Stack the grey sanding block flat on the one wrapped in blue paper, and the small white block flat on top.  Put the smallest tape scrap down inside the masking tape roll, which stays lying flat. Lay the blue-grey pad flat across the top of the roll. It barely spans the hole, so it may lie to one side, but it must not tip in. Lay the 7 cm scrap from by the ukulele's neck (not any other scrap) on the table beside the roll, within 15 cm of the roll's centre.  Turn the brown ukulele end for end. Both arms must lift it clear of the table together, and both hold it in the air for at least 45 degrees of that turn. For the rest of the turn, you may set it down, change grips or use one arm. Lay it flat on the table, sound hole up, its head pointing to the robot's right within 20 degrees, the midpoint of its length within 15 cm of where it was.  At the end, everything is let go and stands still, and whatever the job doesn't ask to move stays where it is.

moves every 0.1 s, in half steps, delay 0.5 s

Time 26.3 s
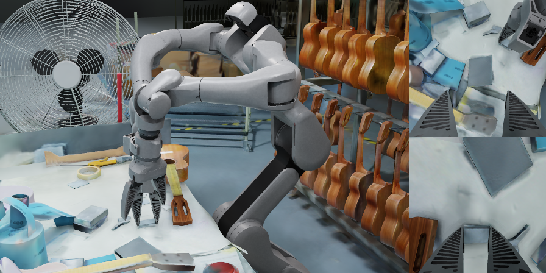C520 R451709612498600499402498479054e449583677 L457667556489598514576499565118e545563540 E500544

R439458498499468502490
R436464495497466501490
R434474494498466499490e488486521
R432482494498464499490e488500521
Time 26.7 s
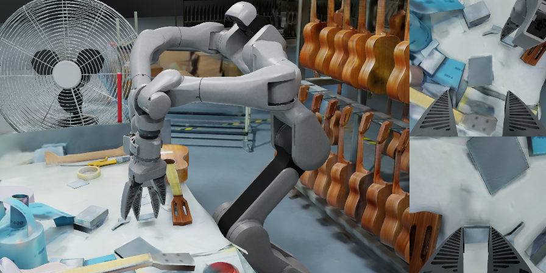C520 R449701614499600499404499472054e448578679 L457667556489598514576499565118e545563540 E500544

R434494499498466499490
R436498499498464499490
R435496497498464499490
R437498498500464500490
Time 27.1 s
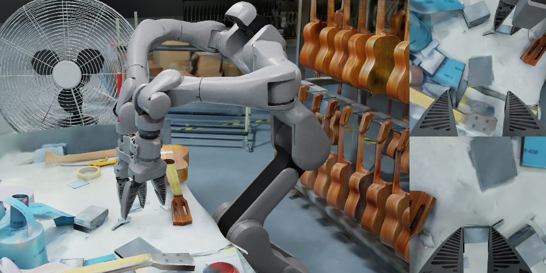C520 R436695614499600499414498449054e446571681 L457667556489598514576499565118e545563540 E500544

R465500497500480500490
R472502496498482499490e497528507
R462502499500476500490e497534507
R461504500499480497490
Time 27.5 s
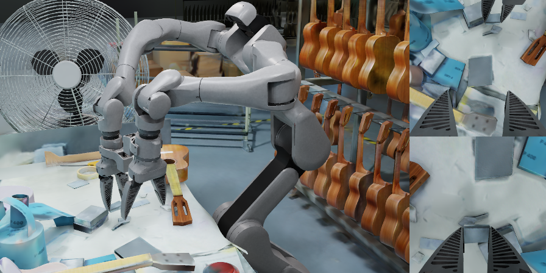C520 R422694614500600498430498428054e444572684 L457667556489598514576499565118e545563540 E500544

R479504499498488499490
R483504500500490500490
R478502500500488500490
R480502501500490500490
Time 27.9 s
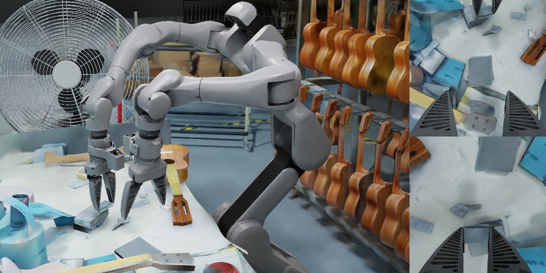C520 R412693614499600498444498417054e444576685 L457667556489598514576499565118e545563540 E500544

R487502501500492500490
R487502501502492501490
R489504502502492501490
R491504501500494500490
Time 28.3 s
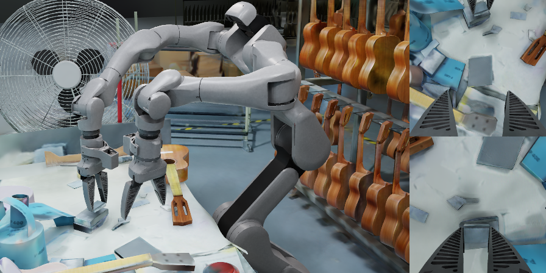C520 R408693614500600497451498413054e444580685 L457667556489598514576499565118e545563540 E500544

R489504502500494500490
R489502502500494500490
R495504502
hold
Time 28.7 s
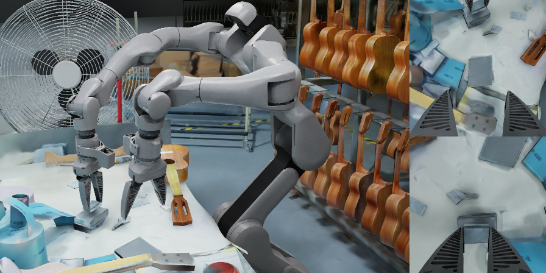C520 R405693614500600498456498410054e445583684 L457667556489598514576499565118e545563540 E500544

hold
hold
hold
hold
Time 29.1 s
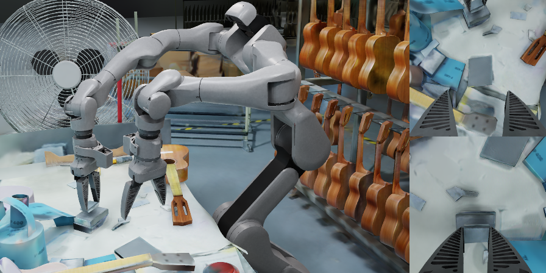C520 R403694614500600497459498409054e445585684 L457667556489598514576499565118e545563540 E500544

hold
hold
hold
R500510500
R500520500
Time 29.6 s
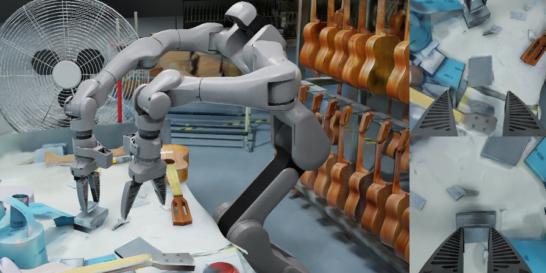C520 R403694614500600498459498409054e446587684 L457667556489598514576499565118e545563540 E500544

R502522501
R500518500
R497512501
R499510502
R499506502
R499504502
R499504502502500501514
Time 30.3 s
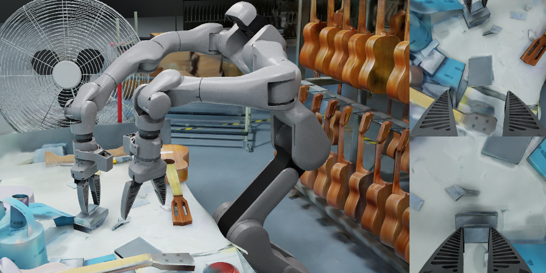C520 R403697614500600497459498409054e447589683 L457667556489598514576499565118e545563540 E500544

R499502504502500501513
R499502502500500500512
hold
R496498500
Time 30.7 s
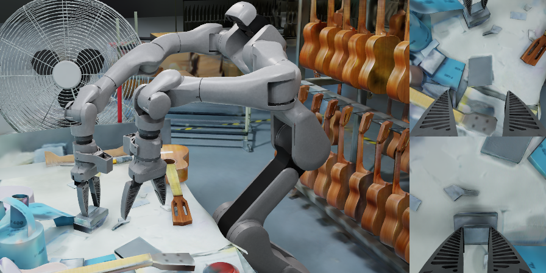C520 R403698614501600497459498409054e447591683 L457667556489598514576499565118e545563540 E500544

hold
hold
R498474499
R498448499500504500500
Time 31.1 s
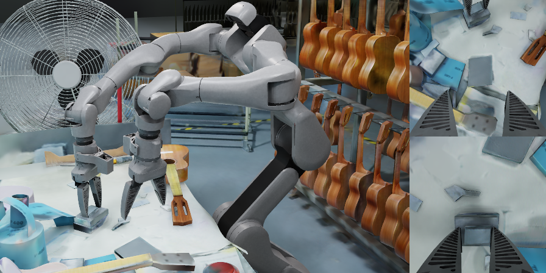C520 R403699615501600498459499409065e448591682 L457667556489598514576499565118e545563540 E500544

R513452518500518500500
R530470539500530500500
R533480553499532502495
R531486559499532502495
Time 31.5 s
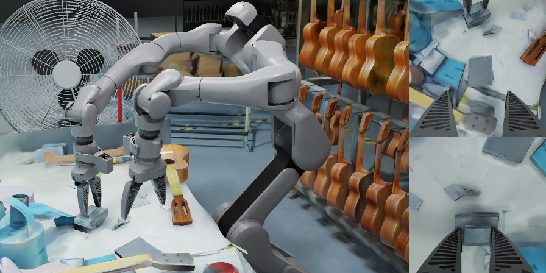C520 R403698615501600498460499408065e447589683 L457667556489598514576499565118e545563540 E500544

R533492559500532500494
R533494559500532500500
R536494556500532500500
R539494555501532498500e489488547
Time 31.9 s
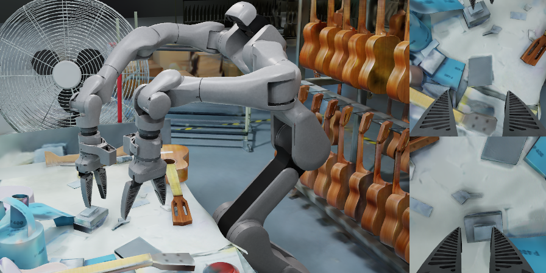C520 R409692621500600498445498416063e441574691 L457667556489598514576499565118e545563540 E500544

R540494553501532498494e490498550
R540500558501534498494
R542502559500532500495
R541500556500532500500
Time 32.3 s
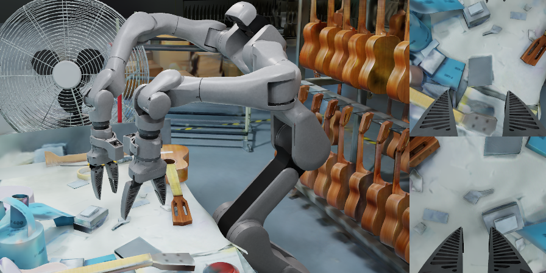C520 R416691633499600498428498431057e438565701 L457667556489598514576499565118e545563540 E500544

R539506555501532498500
R539514555501530498500
R542524554501530498500
R542530552501528498500
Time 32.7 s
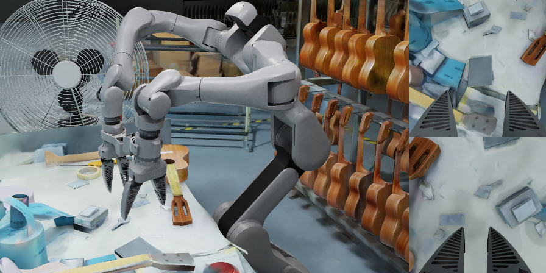C520 R424691644499600498414498450050e436564710 L457667556489598514576499565118e545563540 E500544

R538534546501524498500
R533532538501520498500
R528526528501516498500
R518514515501508498500
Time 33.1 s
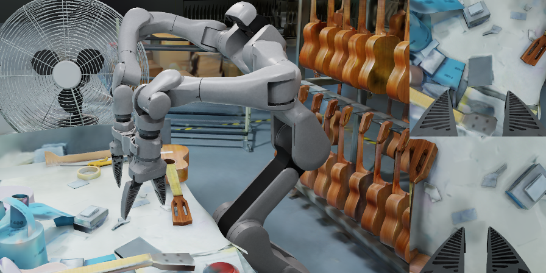C520 R430693653498600498405497468049e435566718 L457667556489598514576499565118e545563540 E500544

R515512510501506498500
R515514512501508498500
R518514513499508497500
R515510510499506497500
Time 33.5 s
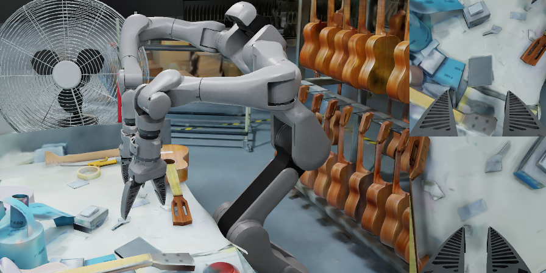C520 R436700662497600499401497485049e435573725 L457667556489598514576499565118e545563540 E500544

R514510508e499494502
R515510506501504498500e500492500
R509502499498504499500
R508504501498504499500
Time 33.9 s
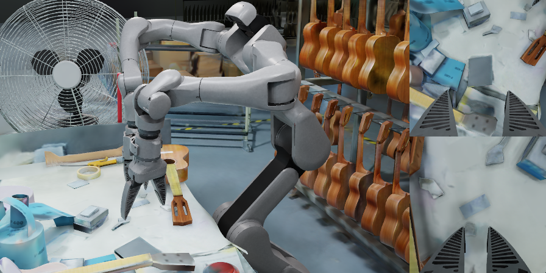C520 R438702664497600499401497490049e436575727 L457667556489598514576499565118e545563540 E500544

R511506504500504500500
R512506502
R511504500
R509502499
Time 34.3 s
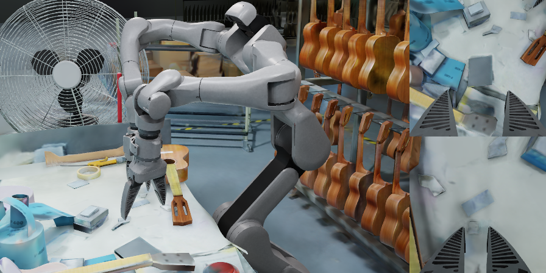C520 R440704666498600499400498493049e436576728 L457667556489598514576499565118e545563540 E500544

R507500498
R507500498
R507500498
R507500498
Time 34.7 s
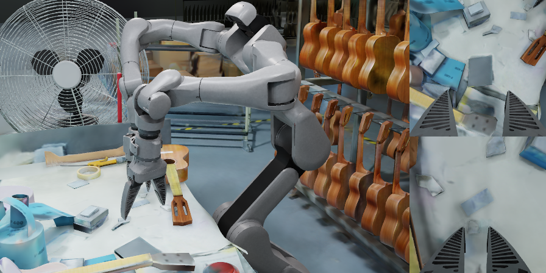C520 R440705666497600500400497495049e436576728 L457667556489598514576499565118e545563540 E500544

R504500500
hold
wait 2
R500504500500502500494
R502510501500502500494
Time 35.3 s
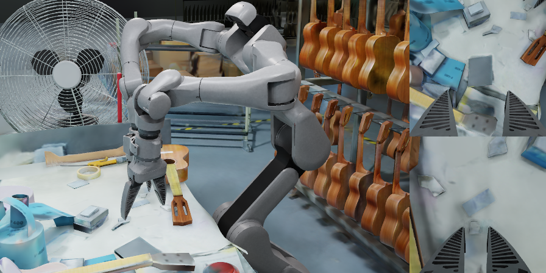C520 R441705666498600499400498495049e436576728 L457667556489598514576499565118e545563540 E500544

R503512499
R501512498
R500508500
R497510501
R496510499500502500500
R496512499
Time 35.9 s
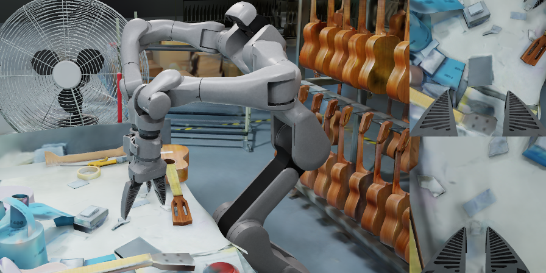C520 R441706666498600499400498496043e436577728 L457667556489598514576499565118e545563540 E500544

R496512499
R497508501
R494506500
R492504499
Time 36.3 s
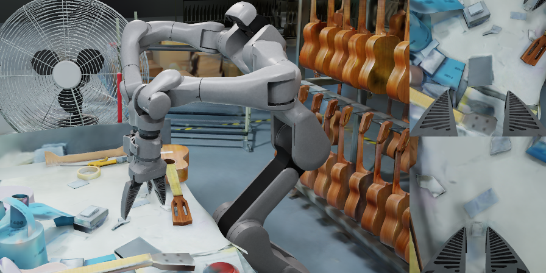C520 R442708666499600500400499497043e436578728 L457667556489598514576499565118e545563540 E500544

R494504500
R494504500
R494504500
R492504499
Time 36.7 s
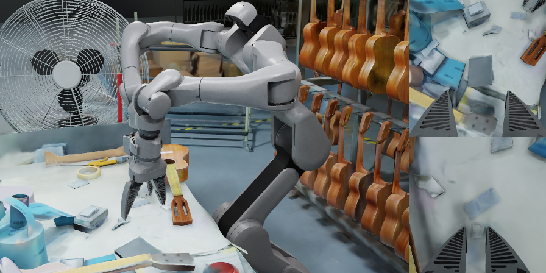C520 R442709666499600500400499497043e436579728 L457667556489598514576499565118e545563540 E500544

R492506499
R494506498
R500500500
hold
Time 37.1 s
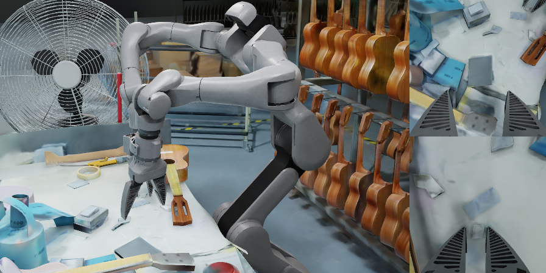C520 R442710666499600500400499497043e436580728 L457667556489598514576499565118e545563540 E500544

R500498500
hold
hold
hold
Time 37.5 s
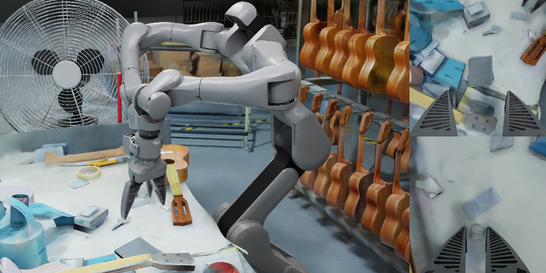C520 R442710666499600500400499497043e436580728 L457667556489598514576499564118e545563540 E500544

hold
R496502500
R492504499
R493504497
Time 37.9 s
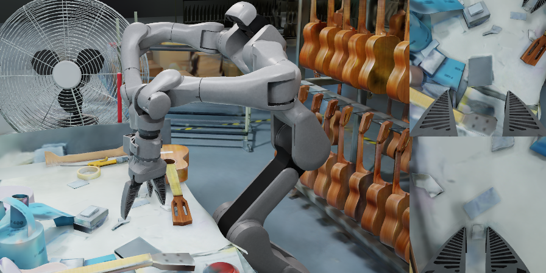C520 R442710666498600500400498497043e436580728 L457667556489598514576499564118e544563540 E500544

R494502498
R496502499
R496502499
R496502499
R496502499
R496502499
R496502499
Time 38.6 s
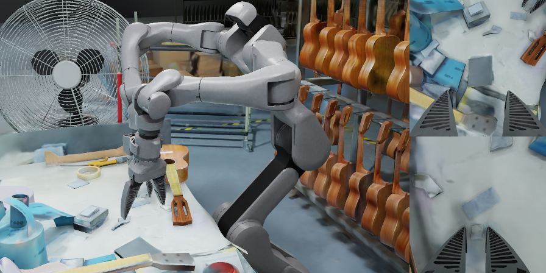C520 R442710666499600500400499497043e436580728 L457667556489598514576499564118e544563540 E500544

R496502499
R496500499
R496500499499500502495
R496500499499500502495
R498500499500500500495
R500502500500500500495
R500500500500500500495
R500500500500500500495
R498500499500500500495
R498500499500500500495
R500500500500500500495
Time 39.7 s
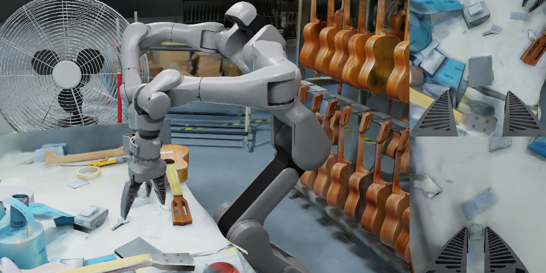C520 R441710666498600499400498497034e436580728 L457667556489598514576499564118e544563540 E500544

R500500500500500500495
R500500500500500500495
R500500500500500500495
R500496500500500500509
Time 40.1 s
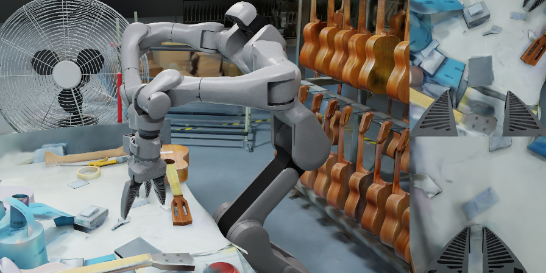C520 R441710666498600499400498497026e436580728 L457667556489598514576499564118e544563540 E500544

R500492500
R488472508
R476454519
R458456531
